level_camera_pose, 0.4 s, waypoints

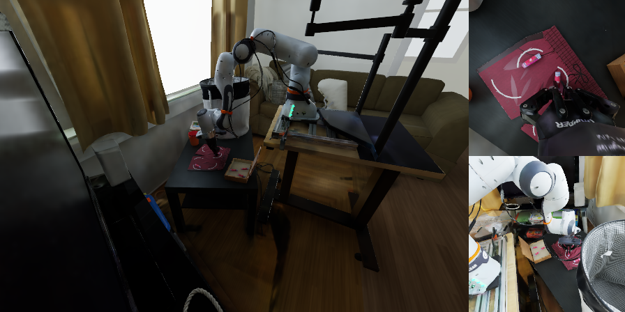R -134 722 1115, 19 97 16, 65 0 -76, 13. Camera 744, 0 55 83, 100 0 0
R466680529519597516565500424013

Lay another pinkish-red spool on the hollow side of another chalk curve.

R467677529519597516564500424027
